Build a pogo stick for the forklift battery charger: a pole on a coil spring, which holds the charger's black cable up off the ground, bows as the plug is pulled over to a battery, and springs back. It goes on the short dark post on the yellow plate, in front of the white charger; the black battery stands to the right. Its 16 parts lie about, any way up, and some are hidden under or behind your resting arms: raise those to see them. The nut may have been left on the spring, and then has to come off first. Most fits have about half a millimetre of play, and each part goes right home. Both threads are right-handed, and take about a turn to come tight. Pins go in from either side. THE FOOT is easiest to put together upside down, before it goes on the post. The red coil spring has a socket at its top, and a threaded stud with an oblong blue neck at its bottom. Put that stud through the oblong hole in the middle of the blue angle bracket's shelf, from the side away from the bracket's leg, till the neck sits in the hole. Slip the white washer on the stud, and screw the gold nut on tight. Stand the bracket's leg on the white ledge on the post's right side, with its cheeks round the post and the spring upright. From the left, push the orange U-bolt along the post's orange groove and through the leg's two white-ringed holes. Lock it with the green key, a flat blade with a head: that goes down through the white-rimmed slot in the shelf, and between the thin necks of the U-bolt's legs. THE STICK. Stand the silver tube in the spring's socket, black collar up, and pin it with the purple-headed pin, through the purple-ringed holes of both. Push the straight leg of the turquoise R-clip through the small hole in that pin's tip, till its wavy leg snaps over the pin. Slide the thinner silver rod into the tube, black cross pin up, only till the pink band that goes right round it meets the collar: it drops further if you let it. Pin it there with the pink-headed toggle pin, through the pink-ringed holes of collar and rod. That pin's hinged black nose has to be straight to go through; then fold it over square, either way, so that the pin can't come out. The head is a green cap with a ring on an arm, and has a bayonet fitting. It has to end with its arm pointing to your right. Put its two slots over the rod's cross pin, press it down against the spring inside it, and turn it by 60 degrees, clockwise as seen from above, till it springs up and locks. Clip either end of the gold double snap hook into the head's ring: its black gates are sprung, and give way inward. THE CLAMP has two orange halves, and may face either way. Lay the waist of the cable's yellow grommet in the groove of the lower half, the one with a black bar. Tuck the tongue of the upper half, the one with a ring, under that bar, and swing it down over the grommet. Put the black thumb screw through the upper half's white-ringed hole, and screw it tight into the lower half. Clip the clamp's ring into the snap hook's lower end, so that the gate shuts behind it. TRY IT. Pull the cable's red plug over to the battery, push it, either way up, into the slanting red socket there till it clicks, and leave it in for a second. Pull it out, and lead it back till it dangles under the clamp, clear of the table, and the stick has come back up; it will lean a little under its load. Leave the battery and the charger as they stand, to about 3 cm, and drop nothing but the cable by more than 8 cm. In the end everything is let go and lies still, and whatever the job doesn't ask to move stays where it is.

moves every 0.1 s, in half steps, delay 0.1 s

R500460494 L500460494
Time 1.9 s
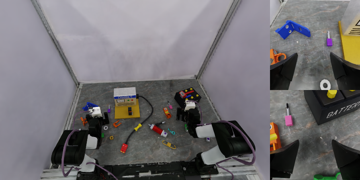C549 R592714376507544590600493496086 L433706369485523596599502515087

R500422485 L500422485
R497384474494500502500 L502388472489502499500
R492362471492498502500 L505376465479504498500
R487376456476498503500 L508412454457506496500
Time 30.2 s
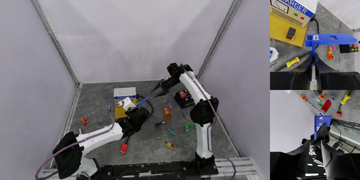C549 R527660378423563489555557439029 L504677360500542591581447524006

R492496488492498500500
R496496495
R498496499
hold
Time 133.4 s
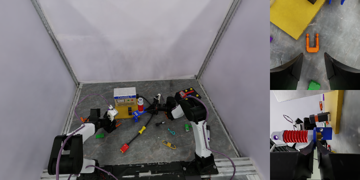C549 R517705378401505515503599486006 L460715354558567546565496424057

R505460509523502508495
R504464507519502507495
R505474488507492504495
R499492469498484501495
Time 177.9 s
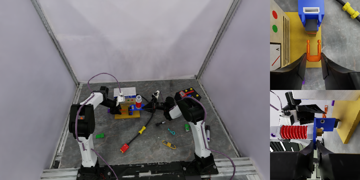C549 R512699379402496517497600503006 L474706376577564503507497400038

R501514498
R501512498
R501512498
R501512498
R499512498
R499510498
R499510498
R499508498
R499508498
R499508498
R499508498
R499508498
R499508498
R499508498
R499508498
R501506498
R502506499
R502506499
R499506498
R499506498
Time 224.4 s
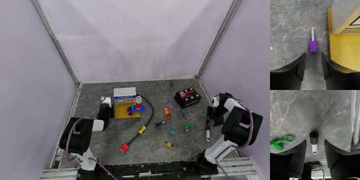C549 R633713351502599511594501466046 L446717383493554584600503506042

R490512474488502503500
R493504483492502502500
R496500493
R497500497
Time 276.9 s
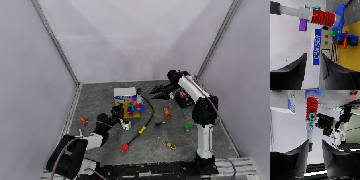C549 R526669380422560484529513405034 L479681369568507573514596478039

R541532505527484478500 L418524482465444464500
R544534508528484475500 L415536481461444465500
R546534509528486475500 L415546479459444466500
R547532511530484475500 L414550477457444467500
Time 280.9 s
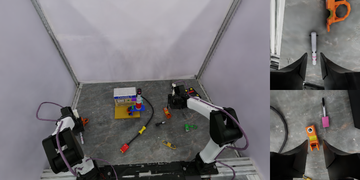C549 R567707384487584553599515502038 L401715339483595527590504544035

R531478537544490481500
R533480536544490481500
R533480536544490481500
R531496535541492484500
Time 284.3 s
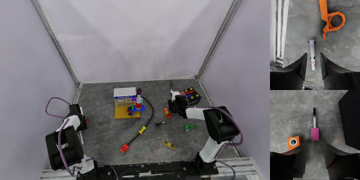C549 R573719390491569572599496516038 L401716344468591527589520541035

R491516527 L492542479490494503500
R491514527 L496542478490494501500
R493508527 L497536476490494501500
R492504523 L497532476490494501500
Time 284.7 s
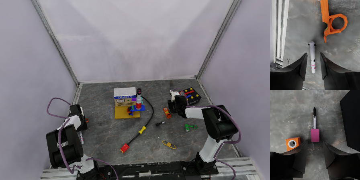C549 R573721391491569572599496516038 L400718345466590527589521541035

R493504521 L497530474490494501500
R493504521 L498530471488494501500
R493504521 L500530471487496499500
R495504518 L500526473489496499500
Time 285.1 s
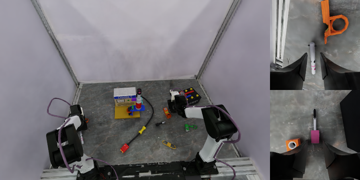C549 R572721392491569572599496516038 L400719345465590526588522542035

R496504509 L499514484494498500500
R498504501 L500506492
R501504498 L500506492
R501504496 L500506492
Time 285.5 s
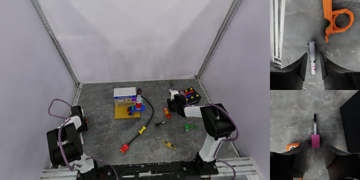C549 R572721394490568573599496517038 L400721343465591524588523542034

R501504496 L500506492
R501504496 L500506492
R501504496 L500506492
R501504496 L502506491
R501504496 L502506491
R501504496 L502506491
R501504496 L502506491
R501504498 L501508489
R501504498 L502508487
R501504496 L502508487
R501504496 L501508487
R501504498 L501508487
R501504498 L502508487
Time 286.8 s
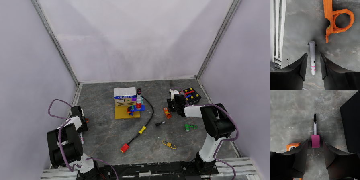C549 R572721394490568573599496517038 L400721343465591524588523542034

R501504498 L502508487
R501504498 L502508487
R501504498 L501508487
R501504498 L502508487
R501504498 L502508487
R501504498 L502508487
R501504498 L502508487
R501504498 L502508487
R501504498 L502508487
R501504498498498499462 L501508487496498499466
R499504498498498499462 L501508487496498499466
R501502498498500499475 L501506489496500499479
R501502498498500499481 L502500493498500499489
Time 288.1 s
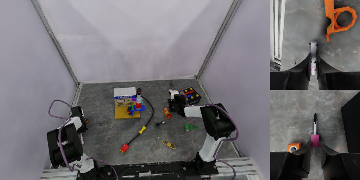C549 R572721394489568573598497518020 L400722342465591523588523542012

R501502498498500499481 L502500493498500499489
R501502498498500499481 L502500493498500499489
L502500493
L502500493
R499458488499500504490 L511458495499504496490
R496416478499502511490 L518418499503506495490
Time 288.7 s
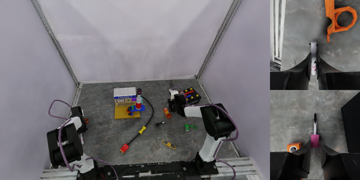C549 R572721394489568573598497518020 L400722342464591523588524542012

R484382453497502526490 L542390507512516490490
R472352439501504541490 L557368531528524488490
R449334438510506555490 L573366545539532483490
R436342431510508562490 L586374544538536479490
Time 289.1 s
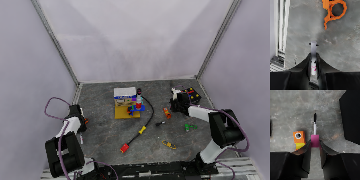C549 R572710386485572568598504517020 L404711340468591527590520539012

R421364421504506565490 L587378543539540476490
R410384413499506567490 L588378545539542476490
R397394411495504570490 L591374547543546475490
R387394412496504572490 L593372548545548477490
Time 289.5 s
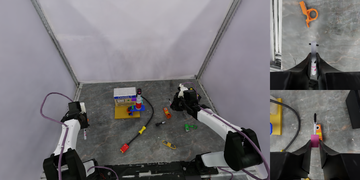C549 R564691376471564571595529512020 L415697344481588544596506529012

R382394417498504573490 L595370549547548476490
R380394422499506575490 L597370547547550476490
R377396427499508577490 L597368547549550475490
R375396434498508580490 L595368548551550475490
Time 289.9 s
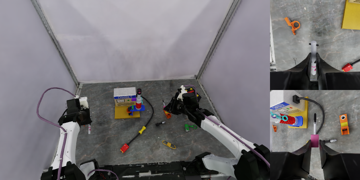C549 R548679364455556569583555510020 L426684349500580560599491512012

R376392444501512581490 L596368545552550477490
R378386458504516584490 L596366545554552476490
R385384471507518588490 L597362547558552477490
R392384479507520590490 L597356549562552478490
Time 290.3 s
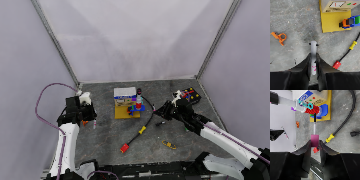C549 R529672352441546566564577504020 L437674353520569569597479493012

R405382490508520593490 L599352548564552477490
R412384498507520596490 L601348548566550477490
R427390508507518596490 L601346548566550475490
R441392513505516596490 L600346544566548475490
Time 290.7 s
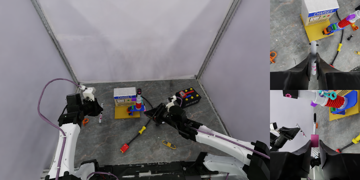C549 R514666349434528569538593498020 L448664358540553575591472471012

R464394527509514583490 L601346541565550473490
R481396537511510568490 L603348541565550473490
R495402526515506552490 L603352539563548473490
R501410510514502542490 L601356533561546474490
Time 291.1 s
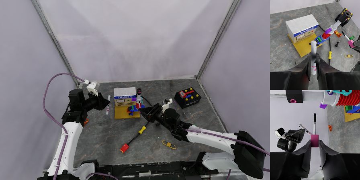C549 R507663353434514573514599494019 L461652364559532575581469450012

R502412499516500535490 L595362527558544477490
R500420494515498529490 L587368521557540480490
R502426493514498527490 L584374515553538481490
R502432493514498525490 L583372513553538481490
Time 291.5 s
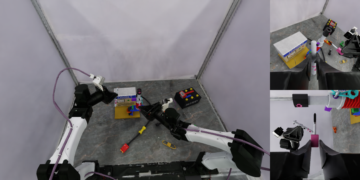C549 R507661355434509575508600495019 L473643370572513568568471433012

R502436493513498523490 L582370512555538480490
R502446493511498518490 L582368510555536480490
R503458495508500514490 L583368505555534480490
R503468495507500508490 L582368503555534482490
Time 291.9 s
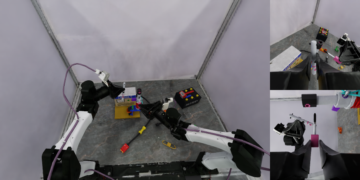C549 R507656355434503575502600497019 L482637375580500560558474423012

R503482495504500505490 L582370501555534482490
R501496498 L579374500553532481490
L579382498551532481490
R498508501 L580386496549530482490
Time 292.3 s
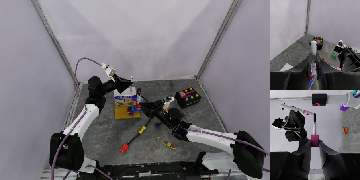C549 R508651355434497575496600501019 L496628380587484546543482412012

R498508501 L564420490546526485490
R498508501 L547454482538520487490
R498508499 L524482476531514491490
R498508499 L514496475525510493490
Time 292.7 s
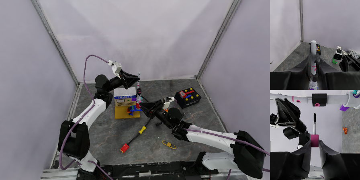C549 R508651355434497575496600501019 L505624383590474535534491406012

R498508501 L509496474520510496490
R498508501 L508488479518508497490
R498508501 L508476479516508497490
R498506501 L508476479514508498490
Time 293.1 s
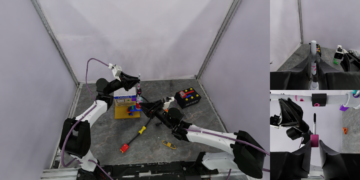C549 R508651355434497575497600500019 L505626382590470533532494406012

R501506502 L509478481513506501490
R501504502 L510482483511506501490
L508484485508506500490
L507484488508504500490
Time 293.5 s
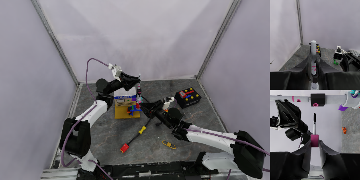C549 R508652355434498575497600500019 L506625381590469530531496405012

L502484493506502500490
L501488496
L499488498
L498488501
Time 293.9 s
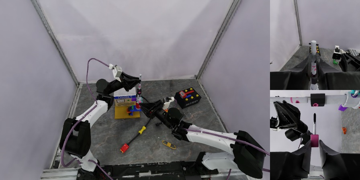C549 R508652355434498575497600500019 L506625380591469528529498404012

L498488501
L498488501
L498490501
L498494501
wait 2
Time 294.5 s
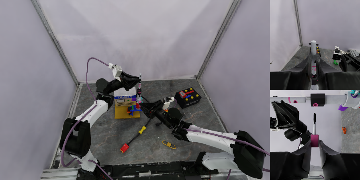C549 R508652355434498575497600500019 L506624380591468528529499404012

hold
hold
L498496499
L499496498
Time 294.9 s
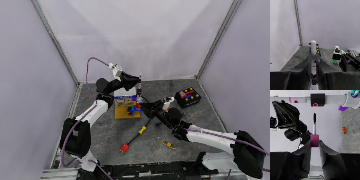C549 R508652355434498575497600500019 L506624380591469528529499404012

R502502501501494498490 L497500497503494497490
R507504504503490497490 L497502497503488497490
R510506507505486494490 L494504495503482495490
R515508508505484494490 L497514497500480494490
R509508502505486494490 L497528503496478495490
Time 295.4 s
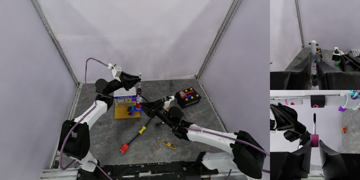C549 R509652356431498573498600500019 L506621378589466530533503406012

R503508495503490497490 L496536509494476495490
R498506492503492497490 L496536514494480495490
R499506496 L495530512493486498490
R501506498 L495526512493490498490
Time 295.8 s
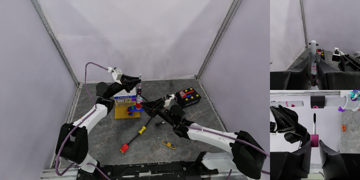C549 R509652356428498570498600501019 L506622378586464536540503408012

R502506499 L496526509493494498490
R504504501 L498526507494494500490
R505504503 L497528505494496500490
R504502501 L499524502494496500490
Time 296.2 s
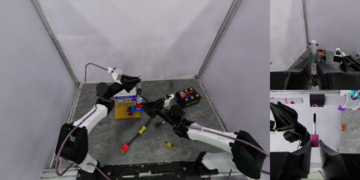C549 R509653356427499569499600501019 L505623379585464539542502409012

L500512500
hold
L501496498
L499496498
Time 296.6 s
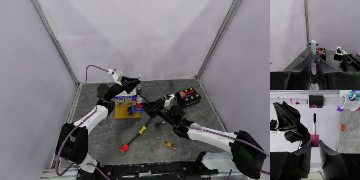C549 R510653356427499569500600502019 L505626379584465541544499410012

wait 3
L502502499
L502506499502502501490
L502508499
L502512499
L502516499
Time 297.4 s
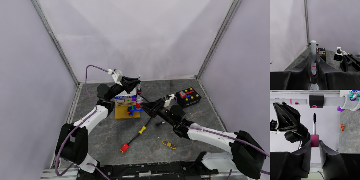C549 R510653356427498569500600502019 L505625379584465541544500410012

L502518501501504502490
L502518501
L503518503
L503526503499506502490
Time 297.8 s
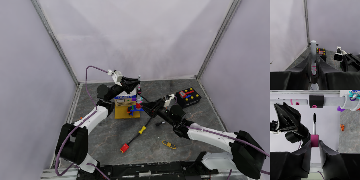C549 R510653356427498569500600502019 L505626378584464541544501410012

L504534505497506503490
L504540505497506503490
L505544509495504504490
L505548511495504504490
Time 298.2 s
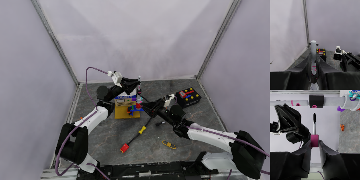C549 R510653356427498569500600502019 L505626378584463540543503410012

L503546512495504504490
L504552513493504504490
L504558515491504505490
L506558515489504505490
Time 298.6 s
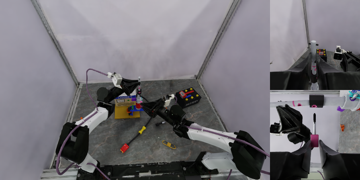C549 R510653356427498569500600502019 L505627377584461538543505410012

L507562517485504506490
L506568519483504507490
L506568521481504507490
L506568521481504507490
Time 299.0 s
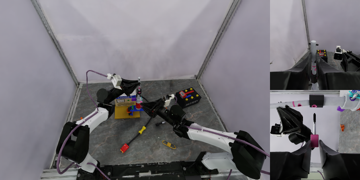C549 R510653356427498569500600502019 L505627376583459537543507410012

L508568521479504508490
L508568521479504508490
L509568523477504509490
L507568523477504509490
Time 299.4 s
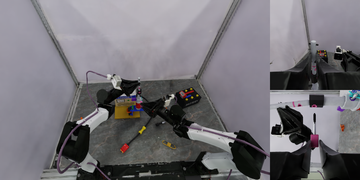C549 R510653356427498569500600502019 L505627376583458537544508410012

L509568523477504509490
L509564518477504509490
L509562518476504509490
L509562518474504510490
